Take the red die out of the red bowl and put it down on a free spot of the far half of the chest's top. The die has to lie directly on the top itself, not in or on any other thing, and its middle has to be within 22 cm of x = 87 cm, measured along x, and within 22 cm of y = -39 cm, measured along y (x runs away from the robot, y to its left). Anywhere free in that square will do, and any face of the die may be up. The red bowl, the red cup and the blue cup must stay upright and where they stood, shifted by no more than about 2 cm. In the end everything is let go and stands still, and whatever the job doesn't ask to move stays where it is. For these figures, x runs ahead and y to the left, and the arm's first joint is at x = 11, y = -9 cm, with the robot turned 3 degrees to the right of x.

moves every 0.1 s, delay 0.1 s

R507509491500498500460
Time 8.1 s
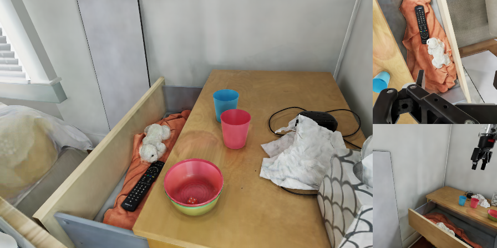C535 R441500389496600506418494557088e396434274

R514519482500497500460
R516520480500496499460
R522524475500496499460
R524525471501495498468
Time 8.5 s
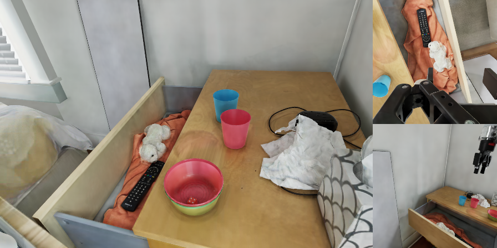C535 R444505385495600503417494555058e396434273

R526528467502494497477
R521523472502495497487
R520523471502495497500
R520524471502494497500
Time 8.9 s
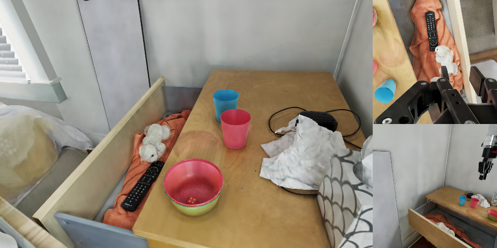C535 R450513377495600502415494552035e396435271

R524527468502494497500
R520523473502495497500
R521523472502495497500
R521524471502494497500
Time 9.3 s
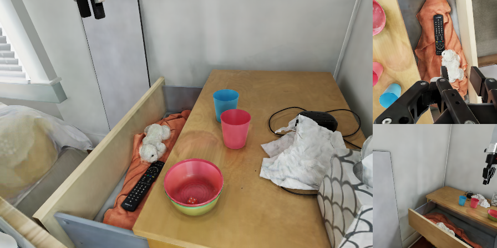C535 R456521370495600502413495548035e395436268

R524527468502493497500
R520522473502494498500
R520523473502494498500
R521524473502494497500
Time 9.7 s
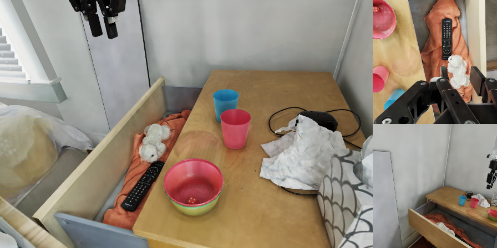C535 R462528362495600501410495544035e395436267

R523527470502494497500
R519522474502495497500
R519523474502495498500
R521525473501494497500
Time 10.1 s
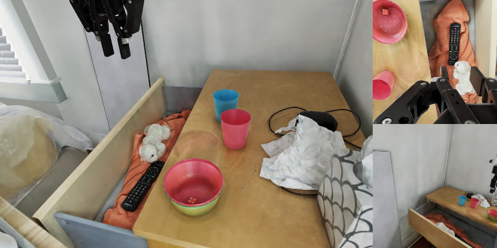C535 R468536355496600501409496540035e395436267

R524528471501493497500
R520524476501495498500
R521526476501495498500
R522529476501494498500
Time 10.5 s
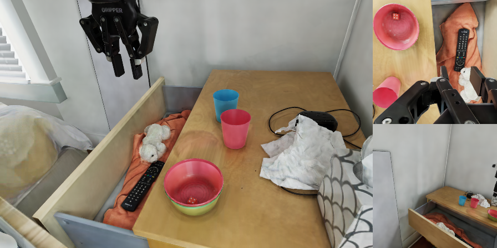C535 R474543347497600501407497536035e396436267

R525533473501493498500
R521528477500494498500
R521529477500495498500
R521531478500494498500
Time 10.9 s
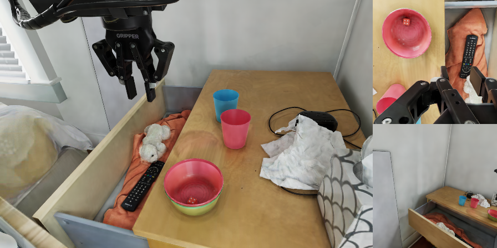C535 R479552340497600501405497532035e399435269

R523535475500494498500
R520529478500495498500
R520531478500495498500
R520533479500494498500
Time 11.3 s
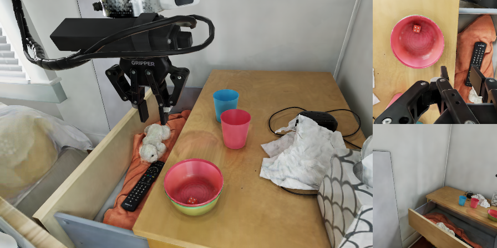C535 R484561334498600500404498528035e404434274

R521537477500493498500
R518532480499494498500
R517530481499495498500
R515527484499496498500
